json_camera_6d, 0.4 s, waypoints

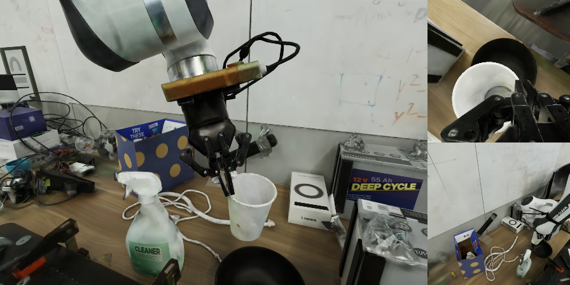R 23 78 384, 28 96 -4, -95 27 -13, 2. Camera 468, -2 -94 -35
{"arm": {"position": [0.023, 0.078, 0.384], "rotation": [0.109, -0.073, -0.991, -0.954, 0.273, -0.126], "gripper": 0.002}}

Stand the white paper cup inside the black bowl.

{"arm": {"position": [0.039, 0.124, 0.340], "rotation": [0.019, -0.072, -0.997, -0.966, 0.256, -0.037], "gripper": 0.001}}
